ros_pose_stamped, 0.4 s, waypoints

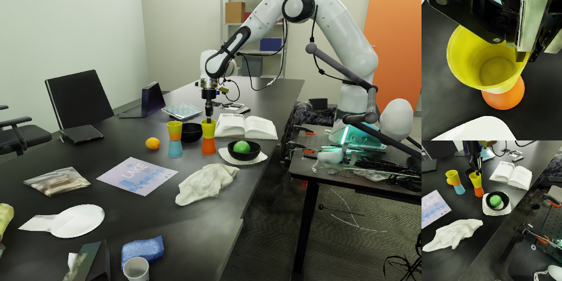R 646 21 160, -5 12 -99, 30 -94 -13, 4. Camera 98 1264 614, 37 -85 -38, -92 -39 -1
pose: {position: {x: 0.6460, y: 0.0214, z: 0.1597}, orientation: {x: -0.986, y: -0.154, z: 0.015, w: 0.066}}
gripper: {position: 0.0043}

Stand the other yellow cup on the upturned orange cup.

pose: {position: {x: 0.6449, y: 0.0216, z: 0.1596}, orientation: {x: -0.986, y: -0.155, z: 0.013, w: 0.065}}
gripper: {position: 0.0277}
